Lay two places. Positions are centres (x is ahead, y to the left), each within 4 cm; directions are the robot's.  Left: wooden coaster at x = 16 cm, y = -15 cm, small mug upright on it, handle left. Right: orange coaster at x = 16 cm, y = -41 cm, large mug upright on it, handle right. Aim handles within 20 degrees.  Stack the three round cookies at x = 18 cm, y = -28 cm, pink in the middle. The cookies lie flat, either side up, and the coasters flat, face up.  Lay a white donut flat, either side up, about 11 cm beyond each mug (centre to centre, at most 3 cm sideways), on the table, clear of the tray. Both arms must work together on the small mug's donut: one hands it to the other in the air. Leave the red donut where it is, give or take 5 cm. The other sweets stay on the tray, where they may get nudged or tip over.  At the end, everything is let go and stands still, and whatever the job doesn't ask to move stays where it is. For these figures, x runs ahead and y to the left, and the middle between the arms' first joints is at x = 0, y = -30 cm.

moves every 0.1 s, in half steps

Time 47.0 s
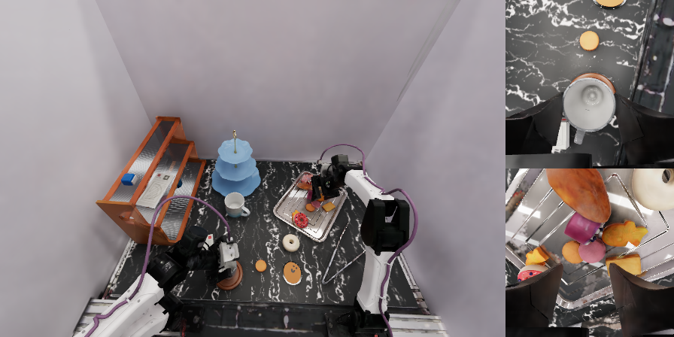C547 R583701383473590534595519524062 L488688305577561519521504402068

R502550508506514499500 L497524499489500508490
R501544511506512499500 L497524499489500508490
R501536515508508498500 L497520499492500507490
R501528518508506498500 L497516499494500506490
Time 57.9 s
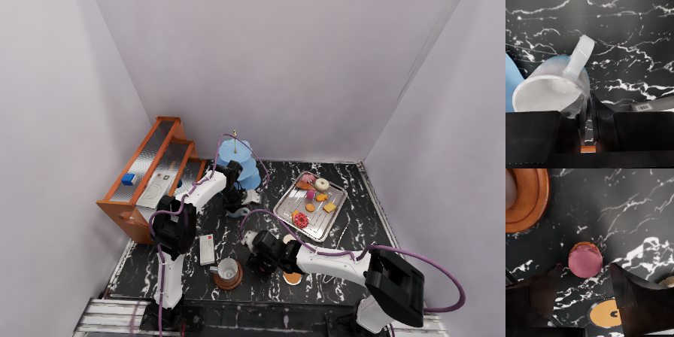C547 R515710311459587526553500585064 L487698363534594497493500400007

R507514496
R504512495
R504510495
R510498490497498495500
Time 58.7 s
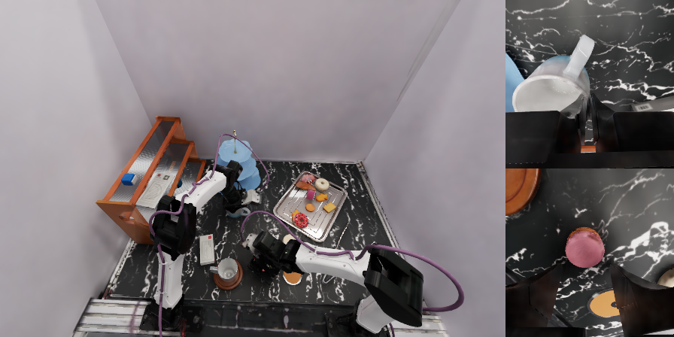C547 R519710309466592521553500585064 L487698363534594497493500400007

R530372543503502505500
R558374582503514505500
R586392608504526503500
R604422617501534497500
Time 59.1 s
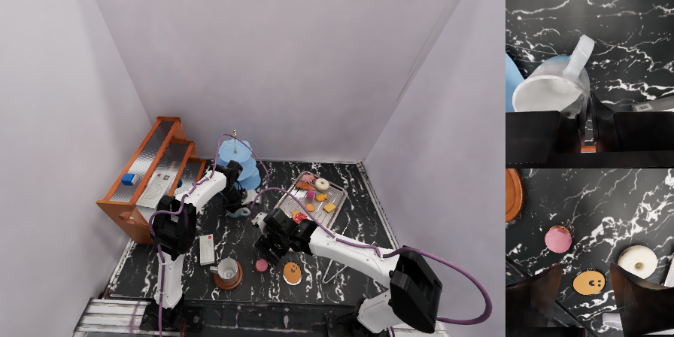C547 R527695322466590527563501577064 L487698363534594497493500400007

R610438616500534496500
R608448616498534496500
R605458623499534498500
R606476625496534497500
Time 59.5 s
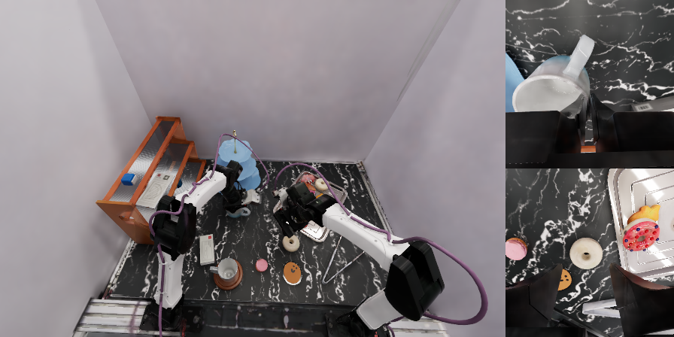C547 R544688342475591534580500560064 L487698363534594497493500400007

R609488621496534497500
R607494622496534497500
R608496624497534499500
R602502627500530500500
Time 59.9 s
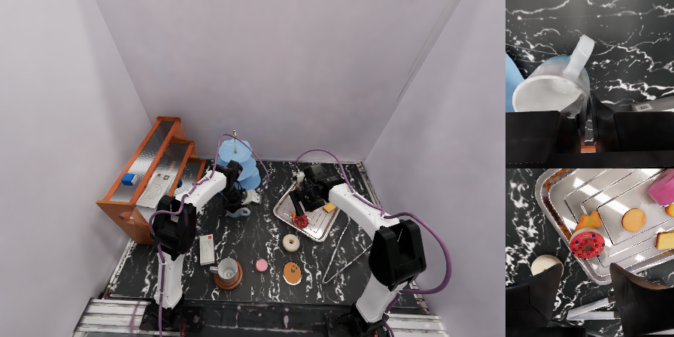C547 R562690362484592536592500540064 L487698363534594497493500400007

R601510627503526501500
R581524604504514500500
R562536585507506501500
R532538546504498500500
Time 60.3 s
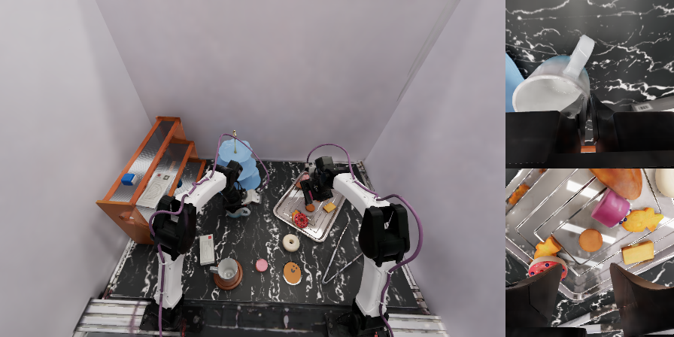C547 R575697376489593535596500528064 L487698363534594497493500400007

R512532527505496502500
R502510520507494501500
R501498515508494502500
R501494511505494502500
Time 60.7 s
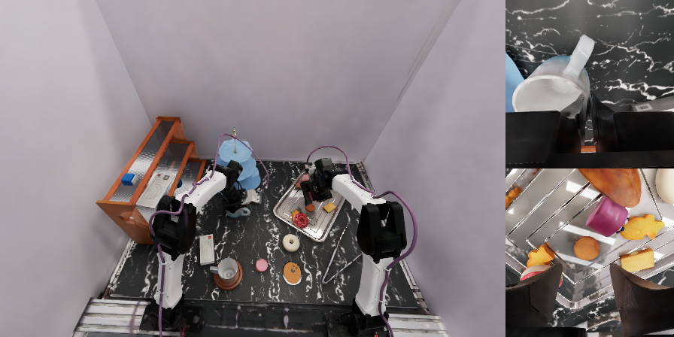C547 R575700378489593536596500529064 L487698363534594497493500400007

R502496508505494502500
R504496507
R504496507
R503494505
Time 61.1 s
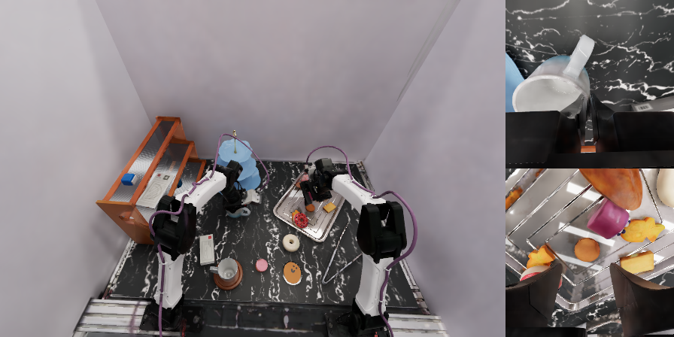C547 R575701379488592537595500530064 L487698363534594497493500400007

R503494505
R504494503
R503496501
R502496499
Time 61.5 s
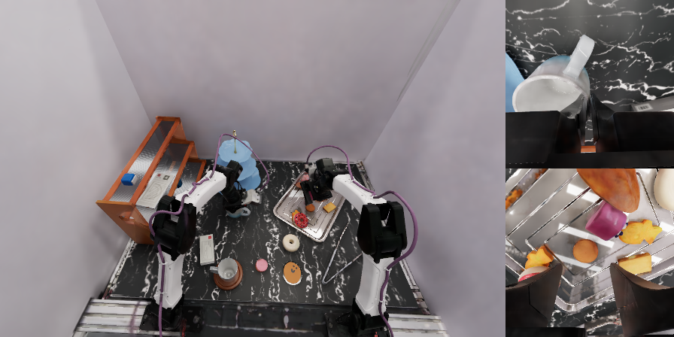C547 R576701379487592537595500531064 L487698363534594497493500400007

R500496500
R500496500
R498494501
R498494501
R498494501
R498494501
R498494501
R498494501
R498494501
R500494500
R498494501
R500494500
R500494500
R500494500
R497508504503502501500 L496484488495500503494
R497520506507502501500 L492466481491498505494
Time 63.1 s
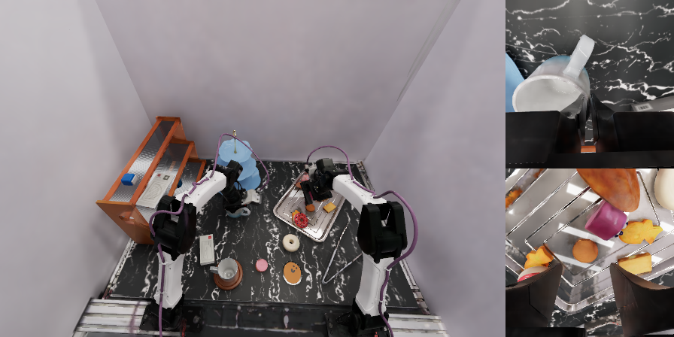C547 R576701379487592538595500531064 L487698363534594497493499400007

R496538505 L500438475493494504494
R495554498503502501500 L509414470495490503494
R496552500 L545404444500476504494
R495548503 L580402425506468506494
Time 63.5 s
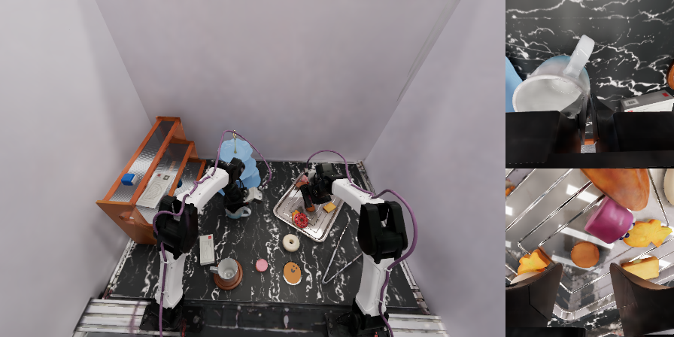C547 R576706379487591539595500531064 L490693359530595493498493400007

R496548502500502500500 L610416397508458507494
R496550500 L621416380512450505494
R496552497 L616422374514444501494
R496558493493502499500 L611430381517440498494
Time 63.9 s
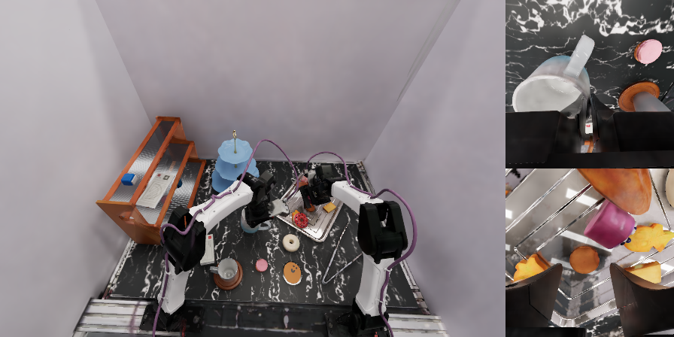C547 R576708379487590541595500531064 L511689339524597496511493401007

R497556490492502498500 L610438388517438493494
R498550492492502498500 L613440394519436490494
R498548492492502498500 L616438394518438483494
R499548489490502499500 L622434398519440476494
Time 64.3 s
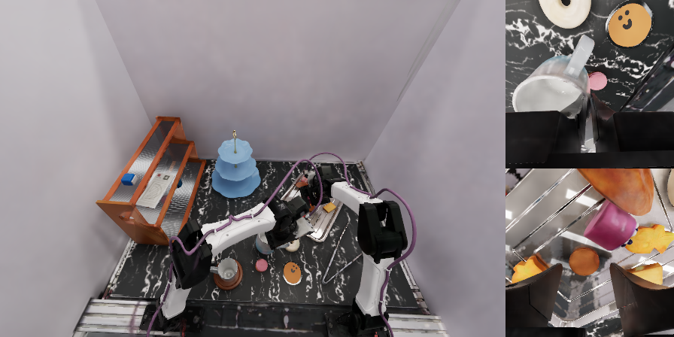C547 R576709379487590541595499531064 L528688317521598504531497405007

R499548489490502499500 L625436407518446470494
R499548489490502499500 L628444417518452465494
R501544488490502499460 L612468437515462469494
R501528490495502498460 L594488451513474473494
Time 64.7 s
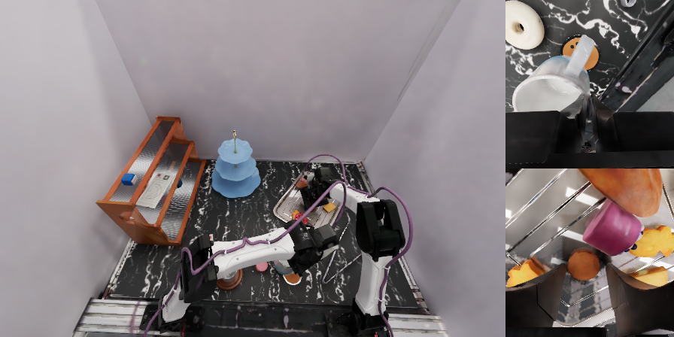C547 R576712380488591540595499531047 L545687300527596510544497410007

R501524490493502499460 L568498479513482477494
R500522487493500499460 L553500497514488479494
R500522487493500499460 L533498511513488482494
R502522487493500499460 L519502515513490486494
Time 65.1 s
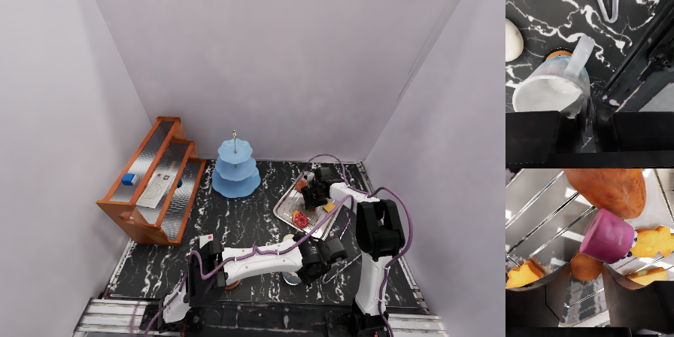C547 R576712380488591541595499531042 L550692296530595512547496412007

R501522486493500499490 L510502515511492492494
R500522487493500499490 L508500514511494492494
R500522487493500499490 L509488513510494490494
R501522488493500499490 L509478513510494490494
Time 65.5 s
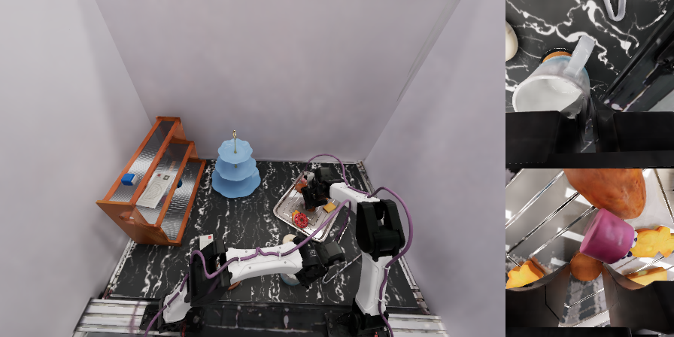C547 R576712380488591541595499531042 L550696296529595512547497412007

R502522487493500499490 L512470514512494489494
R500522487493500499490 L512470514512494489494
R500522487493500499490 L512470514512494489494
R500522487493500499490 L510470515512494489494
R502522487493500499490 L509470513510496490494
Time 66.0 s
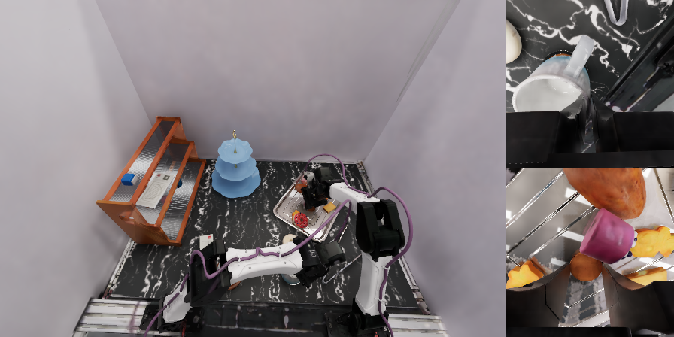C547 R576712380488591541595499531042 L550696297529594515549498413007

R501522488493500499490 L507472508507498492494
R500522487493500499490 L504472503504498491494
R500522487493500499490 L503474501502500492494
R502522487493500499490 L502476499501500493494
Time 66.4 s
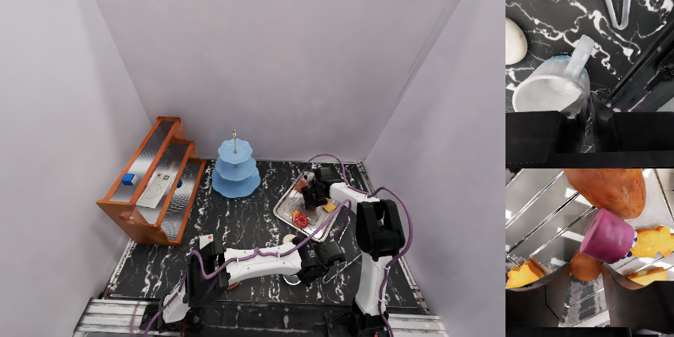C547 R576712380488591541595499531042 L551695298531593517550499413007

R501522488493500499490 L502482499
R501522488493500499490 L502492499
R500522487493500499490
R501522486493500499490 L502504499
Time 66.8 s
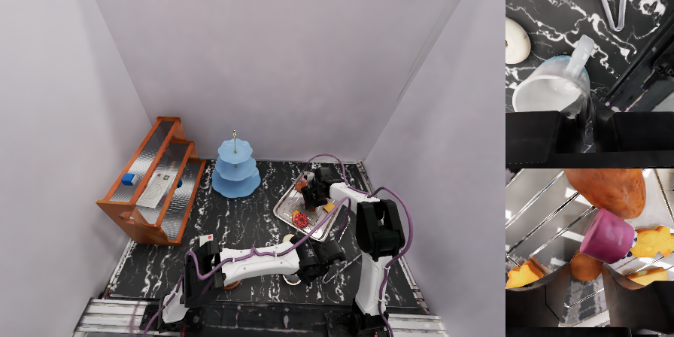C547 R576712380488591541595499531042 L551692298533593518549499413007

R501522488493500499490 L502504499
R500522487493500499490 L502504499
R500522487493500499490 L502504499
R502522487493500499490 L502504499
R501522488493500499490 L502504499
R501522488493500499490
R500522487493500499490
R501522486493500499490
R500522487493500499490
R501522488493500499490
R502522487493500499490 L500510500499500503494
R501522486493500499490 L499518498498500505494
R500522487493500499490 L499526498499500507494
R500522487493500499490 L497530499498500508494
R501522486493500499490 L497530499498500508494
R500522487493500499490 L497526499499500507494
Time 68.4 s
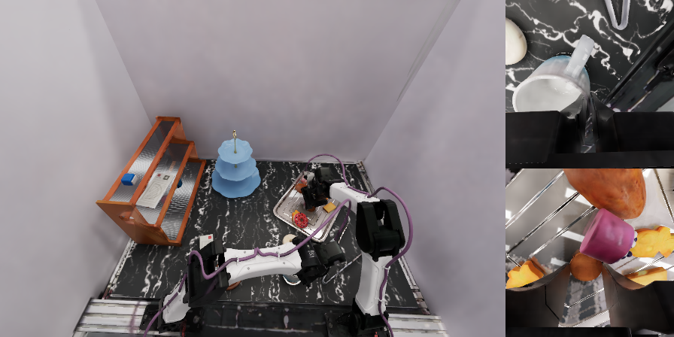C547 R576712380488590541595499531042 L551696298531594517549499413007

R501522486493500499490 L496522497498500505494
R502522487493500499490 L496520497
R501522486493500499490 L497518499498500505528
R500522487493500499490 L497518499498500505528
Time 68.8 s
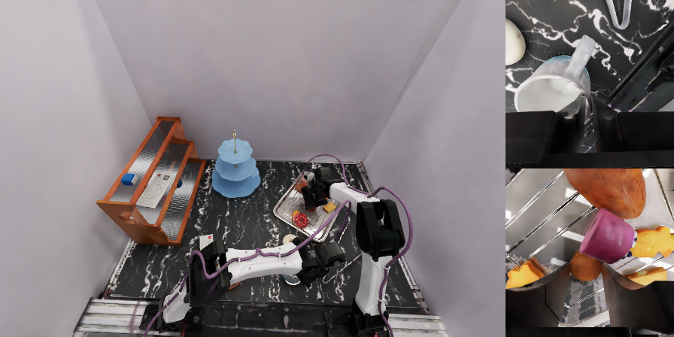C547 R576712380488590541595499531042 L551696298530594517549499413021

R500522487493500499490 L497516499498500505524
R500522487493500499490 L495520498498500505500
R501522486493500499490 L492524498499500507500
R500522487493500499490 L492524498499500507500
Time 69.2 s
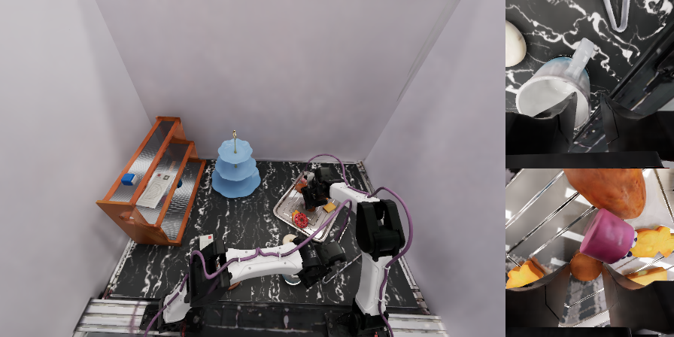C547 R576712380488590541595499531042 L551696298531594517549499413034

R502522487493500499490 L492522498499500507500
R502522487493500499490 L492516498
R502522487493500499490 L494508497
R500524487493500499490 L494502497
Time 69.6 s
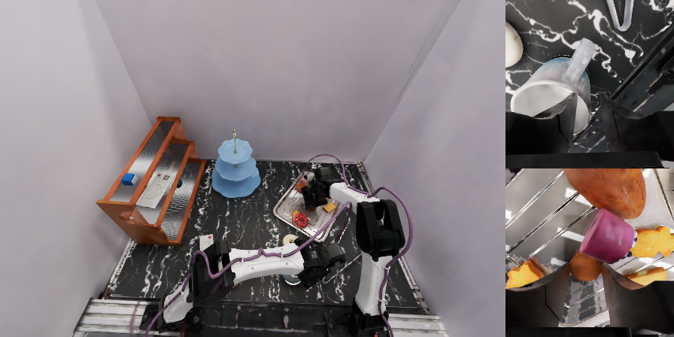C547 R576712380488590541595499531042 L551698298529594516549500413034

R500522487493500499490 L494502497
R500522487493500499490 L485492497498500505500
R501522486493500499490 L476480497498500508500
R500522487493500499490 L474454498499500510500
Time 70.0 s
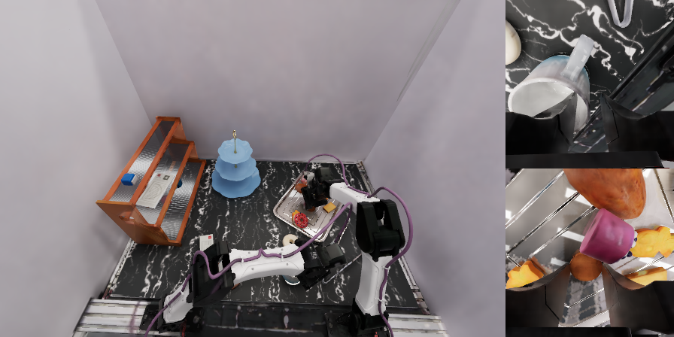C547 R576712380488590541595499531042 L550698297527595516549501413034

R502522487493500499490 L477426499499500507500
R502506474487500498490 L462394514499496498500
R504490461481500499490 L441382525501492493500
R498442454481498499490 L391392538501482493500
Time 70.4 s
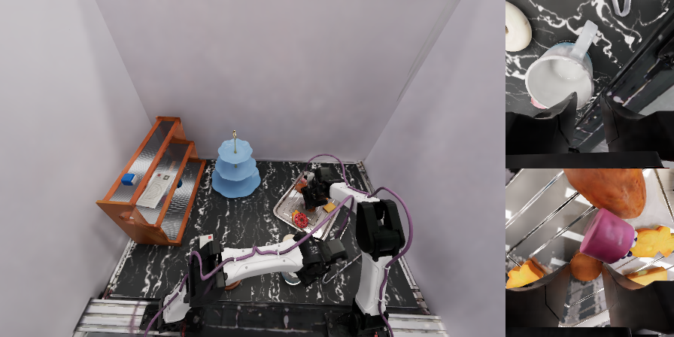C547 R576712379488591539595500530042 L546688298526595516550501414034

R492394447481496499490 L358398552503472489500
R462358439493486499490 L328422556502466492500
R433328443508476502490 L325440556502464495500
R397336419518464504490 L329458554503466496500
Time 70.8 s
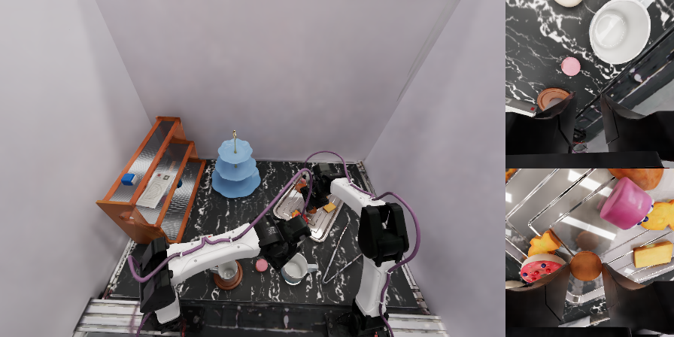C547 R571700371487594532594501535042 L522677306527594522564499423034

R378362400522458506490 L333470552503468496500
R371406379515456506490 L332482550504470498500
R375444365507456505490 L333488549505472497500
R375464370507458505490 L335496548505476497500
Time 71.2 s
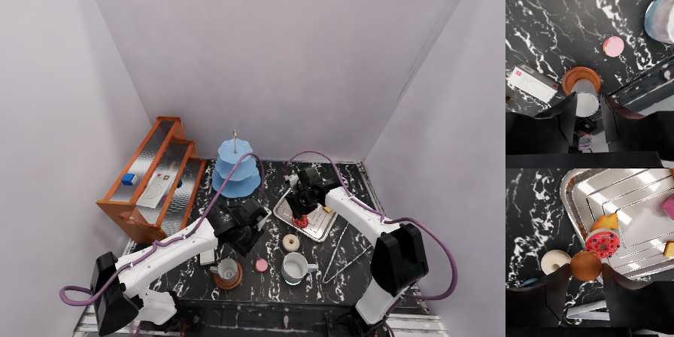C547 R550688353477591533582500557042 L495674316523593529579500439034

R376472371508460507490 L339506546505478497500
R374476377512462509490 L343510546505480497500
R370476386514462513490 L348514546507480496500
R374488393515464515490 L369510544509482495500
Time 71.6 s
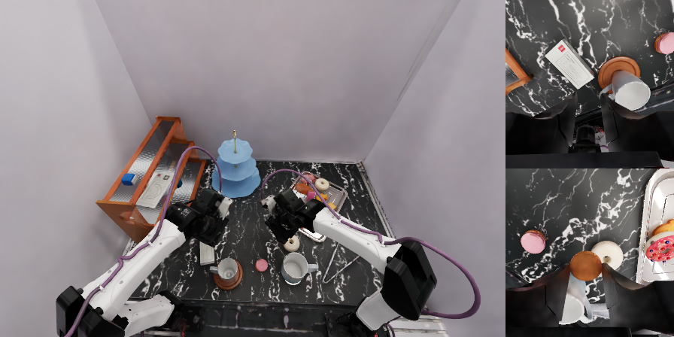C547 R530690330468591526566502575042 L467677323515593535590501457034

R378496400515468515490 L389508539509484495500
R398510421512478514490 L423504530509490495500
R413514440512486514490 L448502521506494494500
R440522469511496512490 L475500513506500494500
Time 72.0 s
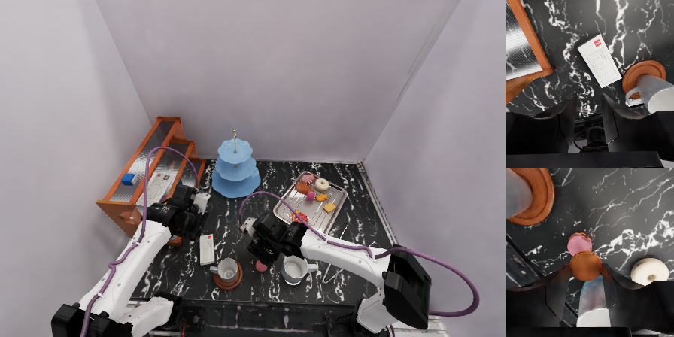C547 R515695314461590521552502585042 L453679327511592537595502468034

R461534487509500509490 L493496508506504494500
R479536500507502505490 L504494507506508494500
R488532507506502503490 L506494503504508495500
R490518510506502503490 L506494503504506495500
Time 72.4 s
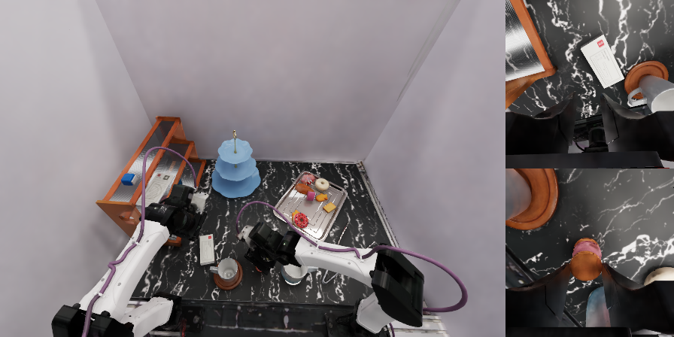C547 R514703312462590521552502585042 L452679328511592538595501468034

R490510507506502503490 L505494504504504495500
R492502507505500504490 L505494504504504495500
R492494507505500504490 L502496504
R492490507505500504490
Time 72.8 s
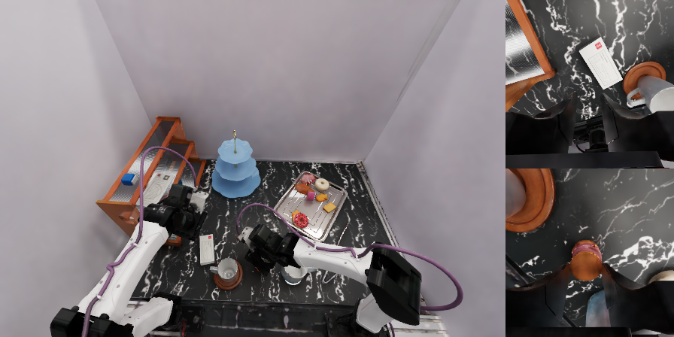C547 R514705312462590522553501585042 L453678328514591539594500466034

R490488507505500504490
R492488507
R494488506
R494490506
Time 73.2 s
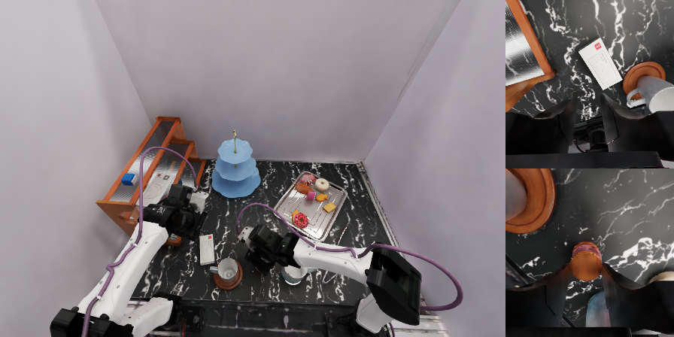C547 R513705312462590522553501585042 L453678328514591539594500465034

R494490506
R496490505
R495490503
R496490502
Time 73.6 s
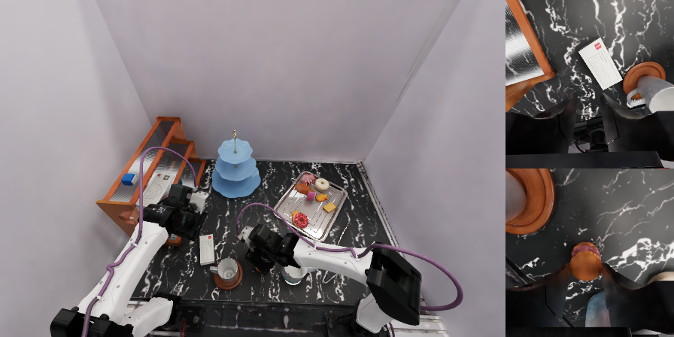C547 R513705312462589523553501585042 L453678328514591539594500466034

R496490502
R496492502
R496492502
R496492500
R496492502
R496492502
R496492502
R496492502
R496494502
R496496502
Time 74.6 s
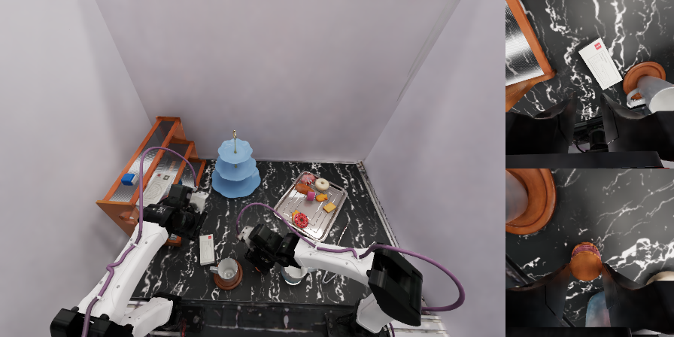C547 R513704312461589523553501585042 L453678328514591539594500466034

hold
hold
hold
hold
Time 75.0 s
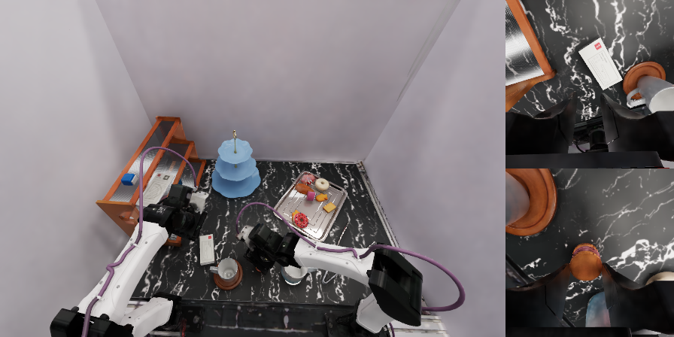C547 R513704313461589524553501585042 L453678328514591539594500466034

hold
R502508499498500496490
R502516499
R504520498497500495490
R505526497496500493490
R505530497495500491490
R507534496494500489490
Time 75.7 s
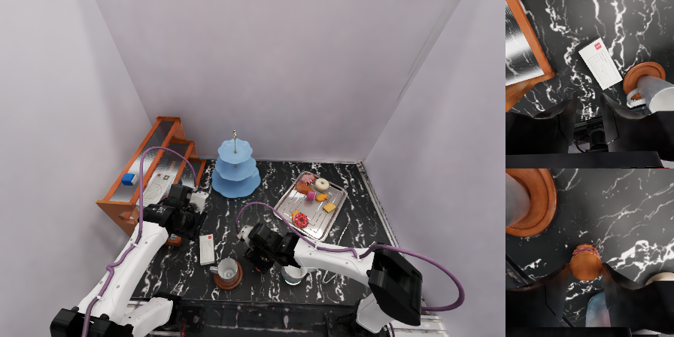C547 R512704313461589524553501585042 L453678328514591539594500466034

R506534494494500489522
R506528494495500491522
R507524496496500493521
R507522496496500493500
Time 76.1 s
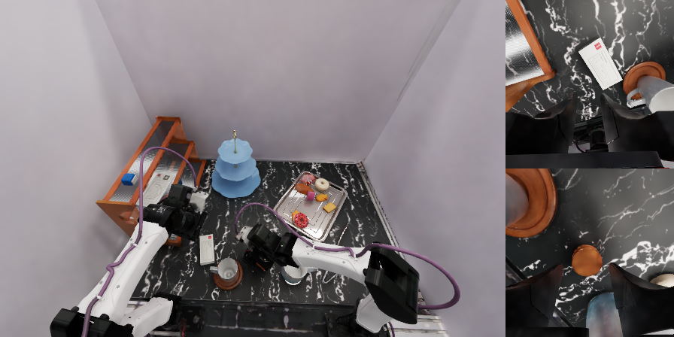C547 R512705313461589523552501585062 L453678328514591539594500466034

R507522496496500493500
R507522496496500493500
R507520496496500493500
R512504493496500493500
